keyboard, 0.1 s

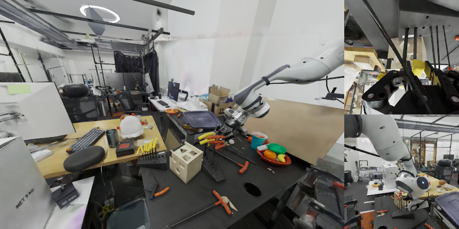R 281 386 587, -70 68 -21, 33 5 -94, 28. Camera 564, 0 35 94, 100 -1 0

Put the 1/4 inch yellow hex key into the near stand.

> d11 r8 w4 x1
